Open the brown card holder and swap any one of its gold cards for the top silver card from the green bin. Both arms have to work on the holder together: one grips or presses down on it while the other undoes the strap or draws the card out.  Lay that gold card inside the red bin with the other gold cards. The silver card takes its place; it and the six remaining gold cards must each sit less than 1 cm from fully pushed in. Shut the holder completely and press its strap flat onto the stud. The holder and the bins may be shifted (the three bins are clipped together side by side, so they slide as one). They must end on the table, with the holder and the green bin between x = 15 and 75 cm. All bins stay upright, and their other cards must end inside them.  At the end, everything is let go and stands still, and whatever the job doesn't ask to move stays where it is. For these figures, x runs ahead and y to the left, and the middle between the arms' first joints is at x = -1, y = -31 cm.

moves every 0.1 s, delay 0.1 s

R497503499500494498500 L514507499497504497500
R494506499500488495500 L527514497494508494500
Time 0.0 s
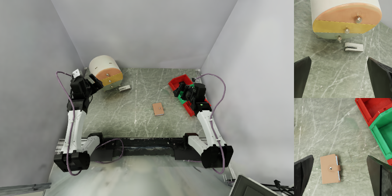C559 R563688376478547586593538503087 L420670375487539591585457530087

R491507498500485494500 L535518496492510492500
R489509497500482492500 L540524495490511490500
R487508496500479492500 L542527495488512488500
R488507497501480492500 L540526495489511489500
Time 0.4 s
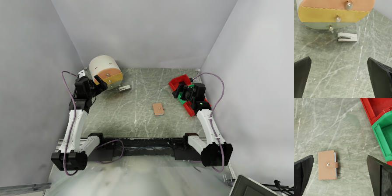C559 R561691376470550581593533515087 L430674374500546589585454524087

R488506497501479492460 L542525495489512488460
R487503497502478492460 L543524494489512488460
R487500497502478492471 L541522494489511488460
R487498498503478492500 L542522494489512488460
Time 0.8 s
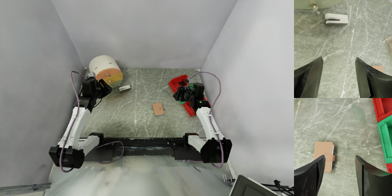C559 R558696374460555573592527530048 L442681373515554583583448519045

R486495499504477492500 L544523493489512487460
R487493500505478493500 L542521493490512488473
R487494500504478493500 L544520493490512488495
R487495499504477493500 L544518495490512487500
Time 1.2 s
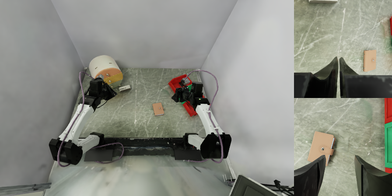C559 R556698373452558565586521546047 L453689370529562573580443516000

R487495499504478494500 L542515497492511487500
R486496498504477494500 L544515497492512487500
R485497497503477493500 L546515497492512486500
R485496497503478494500 L544512498493512487500
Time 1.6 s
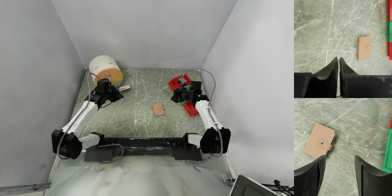C559 R555700373446562557580516558047 L463695369541565564577438515000

R483496496503477494500 L545513497493512486500
R483497495503476494500 L546513497492512486500
R484497496503477495500 L544511497493512486500
R484498496502476495500 L546512496492513486500
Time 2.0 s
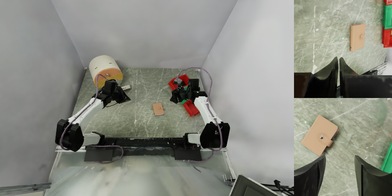C559 R552702373441566547569510572047 L475701368554567552572432513000

R484499495502476495500 L546512496492513485500
R483498494502477495500 L544510495493512486500
R483498493502477495500 L546510495493513486500
R483498493501476495500 L547510495493513485500
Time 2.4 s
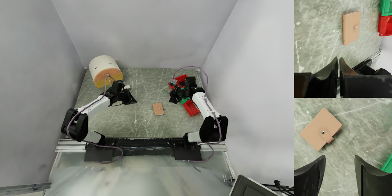C559 R550705372439571536555506583047 L487708367565566538567427513000

R485498494501478496500 L545508496493512485500
R485499494501478496500 L546508498494511486500
R485500492500478495500 L547505500495511486500
R484499493500478495500 L548503503497510486500
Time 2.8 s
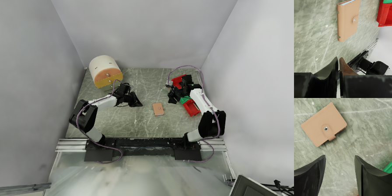C559 R547707371438575523537503593047 L499718364574563523562423515000

R484501493500477495500 L549504508499508487500
R486504492500476494500 L548505511501506488500
R489504492500479494500 L542501512502504490500
R488505493500479493500 L542503513503503491500
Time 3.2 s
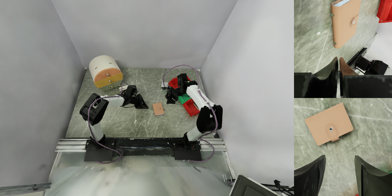C559 R544709371439578511520502598047 L509725364578561516559420515000

R488506493500478492500 L542505515503502492500
R489505493500480493500 L539505515504502493500
R486513492499478492500 L528500512503501495500
R485518491499477491500 L517493510504500496500
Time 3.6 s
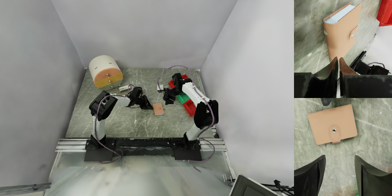C559 R540713370444583500500500600047 L520732365580558512556419514000

R487514492499481493500 L511486511504499496500
R489514493499487495500 L510485511504499496500
R492511495500493498500 L509487510504499496500
R492511496500495499500 L509487509504499496500
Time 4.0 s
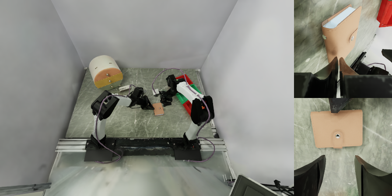C559 R537719368449586491486501599047 L520731366581557513556418514000

R491514494499496499500 L508489508504500497500
R492516493498497499500 L505493505502500498500
R493514493498497499500 L503497502
R493512494
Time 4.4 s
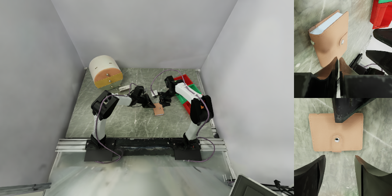C559 R535722368450586491483500599047 L522728369583554516553416511000

R493512494 L499503498
R493512493497498500500 L499503498
R495511493497499499500 L499502498
R496508493497499499500 L499502498
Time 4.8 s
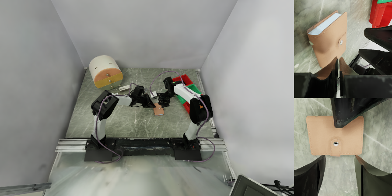C559 R534725368450586491482500598047 L523728368583554516553416512000

R497505493497499499500 L499502498
R497504492497500500500 L499502498
R498504492496500500500 L499502498
R498504492496500500500 L499502498
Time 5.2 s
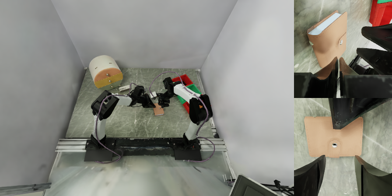C559 R534726368450586492482499598047 L523728368583554516553416512000

R498502493496500500500 L499502499
R498501493497500500500 L499502499
R498501495 L499502499
R499500496 L499502499
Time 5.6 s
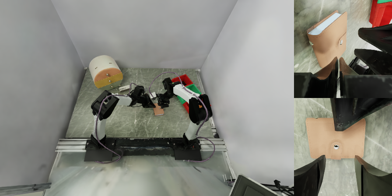C559 R533726368451586491481500598047 L523728368583554516553416512000

R500500497 L499502499
R500500497 L499502499
R500499498 L499502499
L499502499
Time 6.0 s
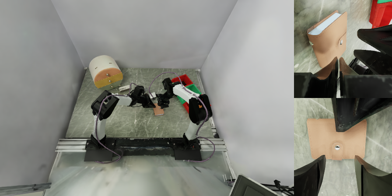C559 R533726367451586490482501598047 L523728368583554516553416512000

L499502499
L499502499
hold
hold
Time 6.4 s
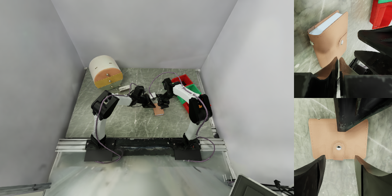C559 R533726367451586489482502598047 L522729368583554515553416512000

hold
R498509499 L504509498
R497518497500501500500 L509518496499501501500
R497518497 L509517497
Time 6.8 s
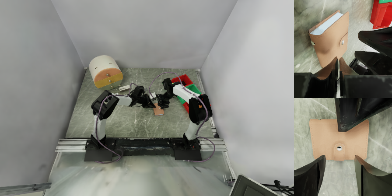C559 R533727366451586488482503598047 L523730368582555515554416513000

R495518501 L507516498500500501500
R494516507504501501500 L503510502502499502500
R495513507504501501500 L502510502501499502500
R496509507503500501500 L500515501500499504500
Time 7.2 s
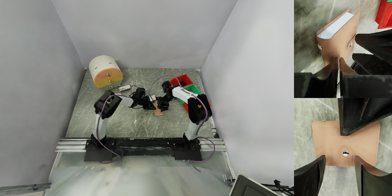C559 R533733363451586487483505598047 L524734366582555513554417514000

R496504508503500501500 L499519500499498505500
R496504507503500501500 L498522500499498506500
R496504507503500501500 L497522499498498506500
R496504507503500501500 L496525499498498507500
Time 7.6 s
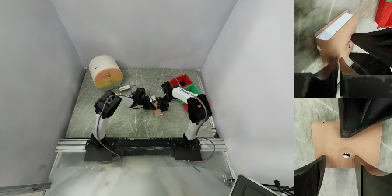C559 R533733363451586487483505598047 L524734367583554512553416513000

R496504507503499500500 L495528498498497508500
R497503506 L494531498497497509500
R498503505 L493534497496497510500
R498503505 L493534497496497511500
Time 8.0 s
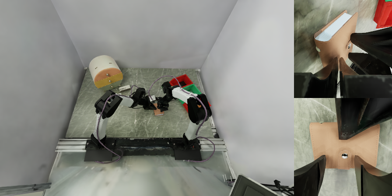C559 R533733364450586488483504599046 L525734367584554512552416513000

R498503505 L492534497497497511500
R498503505 L491534497497496512500
R498503505 L491534496497496512500
R498503505 L491534496497496512500
R498503505 L491534496497496512500
R498503505 L491534496497496512500
R498503505 L491534497497496512500
R498503505 L491534497497496512500
R495503506503499500488 L491534496497496512500
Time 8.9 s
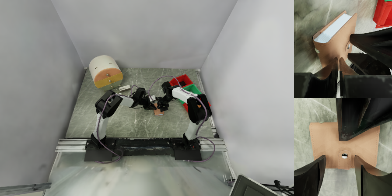C559 R533733364450586488483504599046 L525734367584553512552415513000

R493502507503498500488 L491534496497496512500
R494502506502498500491 L491534496497496512500
R496502502 L491534496497496512500
R496502501 L491534497497496512500
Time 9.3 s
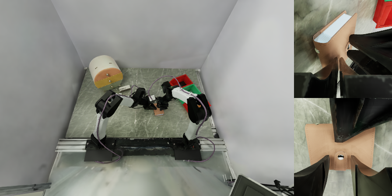C559 R532733365450586490483502599035 L525734367584553512552415514000

R496502501 L491534496497496512500
R496502501 L491534496497496512500
R496502501 L491534497497496512500
R496502501 L491534496497496512500
R496502501 L491534496497496512500
R496502501500498499466 L491534497497496512500
R496502501500498499466 L491534496497496512500
R497501500500498499479 L491534496497496512500
R497502501500498499482 L490534496497496512500
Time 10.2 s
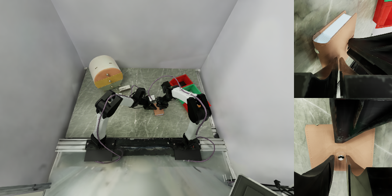C559 R532733365450586490483502599019 L525734367584553512552415514000

R497502501500498499482 L490534496497496512500
R497502501500498499482 L490534496497496512500
R498497501499498506490 L490534496497496512500
R499493501498498513490 L490534496497496512500
R500488500497498520490 L491534496497496512500
R499485498496498525490 L490534496497497512500
R498486498497498520490 L490534496497497512500
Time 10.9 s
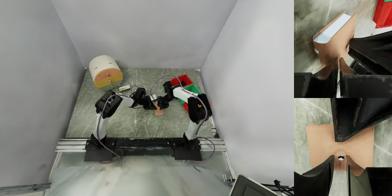C559 R532732366440579488483502599019 L525734367584553512552415514000

R497488498498498513490 L490534496497496512500
R496490498499498508490 L490534496497497512500
R497491499500499505490 L490534496497497512500
R497491499500499505490 L490534496497497512500
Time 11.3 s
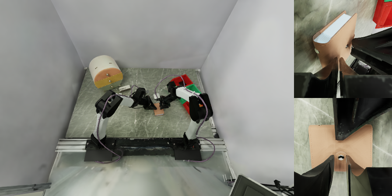C559 R533732366434574487483502599019 L525734367584553512552415514000

R497491499500499505490 L490534496497497512500
R497491499500499505490 L490534496497497512500
R496492499500498504490 L490534496497497512500
R496492499501499504490 L490534496497497512500
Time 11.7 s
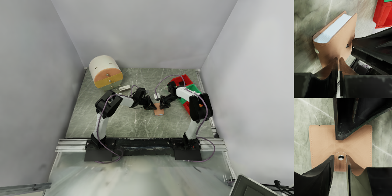C559 R533731366433573487483502598019 L525734367584553512552415514000

R497493500 L490534496497497512500
R497494500 L490534496497497512500
R497494500 L490534496497497512500
R497494500 L490534496497497512500
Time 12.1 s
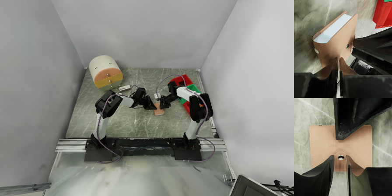C559 R533731366432572487483502598019 L525734367584553512552415514000

R497495500 L490534496497496512500
R497495500501499501508 L490534496497497512500
R497495500 L490534496497497512500
R497495500 L490534496497497512500
R497495500 L490534496497497512500
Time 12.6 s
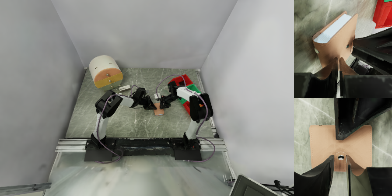C559 R533731366432572486482502598020 L525734367584553512552415514000

R497495500 L490534496497496512500
R497496500 L490534496497496512500
R503495501 L490535496497496512500
R509495502 L490535496497496512500
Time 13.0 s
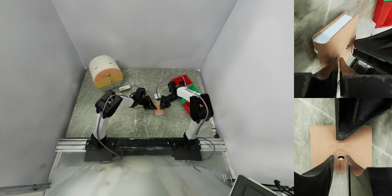C559 R533730366432572487482501598020 L525733367584553512551415513000

R515494503500500500508 L490535496497496512500
R520494503 L489535496497496512500
R524495504500501496500 L489536496497496513500
R528499505500501492500 L489537495497496513500
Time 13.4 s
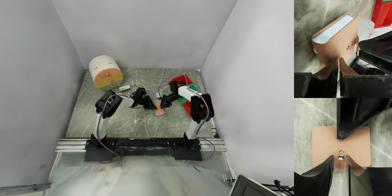C559 R535726366428568486481500598020 L526733367584552512551415513000

R530505505500501489500 L488537495496497513500
R532510505501501487500 L488537495496497513500
R529513505501501487500 L488537495496497513500
R531517505501501484500 L488537495496497513500
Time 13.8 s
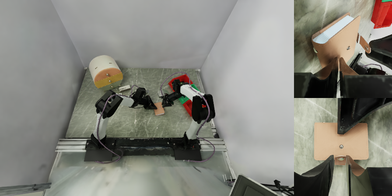C559 R537724366428568486480499598020 L526733367585552512551415513000

R533519505501502482500 L488537495496497513500
R534521506501502481500 L488537495496497513500
R534520505500502481500 L488537494496497513500
R534522506501502480500 L487536494496497513500
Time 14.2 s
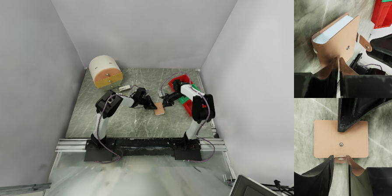C559 R538724367430570486479498598020 L526733367585552512551415513000

R535524506501503478500 L487536494496497513500
R536526506501503477500 L487536494496497513500
R537527506502503475500 L487536494496497513500
R536526506501503477500 L486535495496497513500
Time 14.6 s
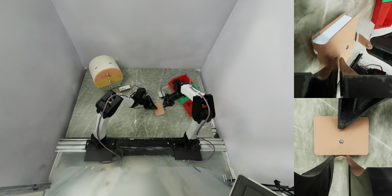C559 R539725367432572486479499598020 L526733367584552513551415513000

R535525506501503478500 L486535495496497513500
R533523506501503480500 L486534495496497512500
R530522505501503481500 L486533495496497512500
R529521505500503482500 L486533495496497512500
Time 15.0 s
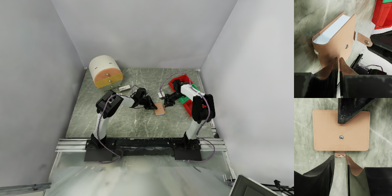C559 R541726367435575487479499598018 L527734367584552513551415513000

R529521505500504483500 L486533495496497512500
R527520505500503484500 L486533495496497512500
R524519504500503486500 L486533495496497512500
R521518501499502487500 L486533495496497512500
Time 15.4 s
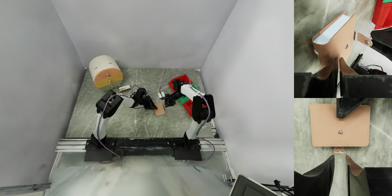C559 R543727368440579489480498598018 L527734367584552513551415513000

R517516499498502489500 L486533495496497512500
R514514497498501491500 L486533495496497512500
R510511496498500494500 L486533495496497512500
R506506497499500496500 L486533495496497512500
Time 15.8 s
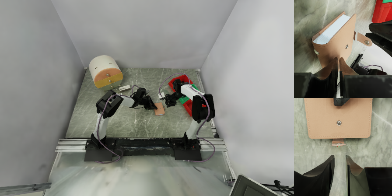C559 R547731368446583489481500598018 L527734367584552513551415513000

R503502499 L486533495496497512500
L486533495496497512500
L486533495496497512500
R498499499 L486533495496497512500
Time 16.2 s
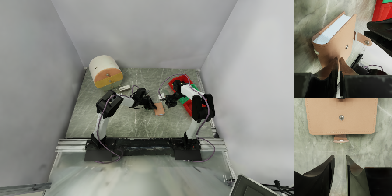C559 R548731368448585489481501598018 L527734367584552513551415513000

R498499499 L486533495496497512500
R498499500 L486533495496497512500
R498499500 L486533495496497512500
R499499500 L486533495496497512500
R499498500 L486533495496497512500
R499499500 L486533495496497512500
R498499500 L486533495496497512500
R498499500 L486533495496497512500
R499499500500500501521 L486533495496497512500
R499498500500500501521 L486533495496497512500
R499499500500500501515 L486533495496497512500
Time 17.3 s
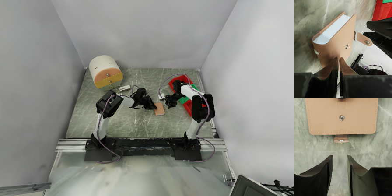C559 R548732368448585489481501598031 L527734367584552513551415513000

R498499500 L486533495496497512500
L486533495496497512500
L486533495496497512500
L486533495496497512500
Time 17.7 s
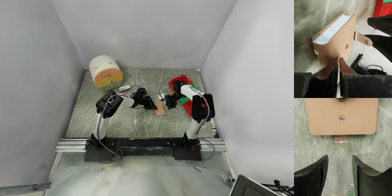C559 R548731368448584489481501598039 L527734367584552513551415513000

R487498498 L486533495496497512500
R474496496 L486533495496497512500
R463494494 L486533495496497512500
R456493493 L486533495496497512500
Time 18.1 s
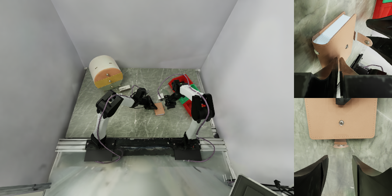C559 R545731368448584488481502598039 L527734367584552513551415513000

R469493496 L486533495496497512500
R484493501502503500500 L486533495496497512500
R495493505502503501500 L486533495496497512500
R498493505502502501500 L486533495496497512500
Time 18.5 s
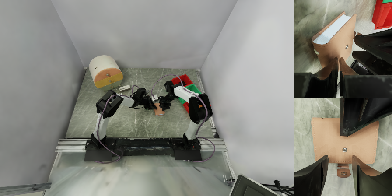C559 R536731365448584486481504598039 L527734367584552513551415513000

R498493504503501501462 L486533495496497512500
R498493505503501500462 L486533495496497512500
R499494504503501500476 L486533495496497512500
R499494502502500500484 L486533495496497512500
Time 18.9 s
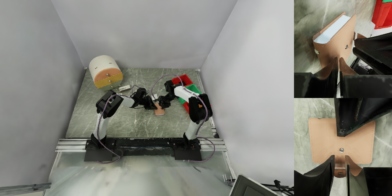C559 R535731366447584488482503598012 L527734367584552513551415512000

R500495502502500500490 L486533495496497512500
R500495502502500500490 L486533495496497512500
R500496502502500500490 L486533495496497512500
R508496504 L486533495496497512500
R517498505 L486533495496497512500
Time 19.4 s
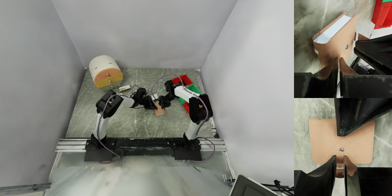C559 R536730366447584488483503598012 L527733367585552513551415512000

R524499506 L486534495495497513500
R531500507 L485534495495496513500
R528502506502498497490 L485534494495496513500
R531506507502498495490 L484535493495497513500
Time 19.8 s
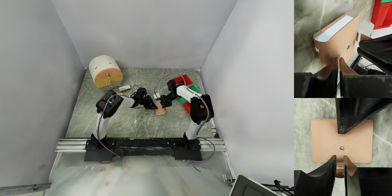C559 R538728366441580488483502598012 L527733368585552513550414511000

R532509507502498493490 L483535493494497513500
R534511507502498492490 L483535493494497513500
R532512506501499491490 L483535493494497513500
R531514506501499491490 L483534492493497512500
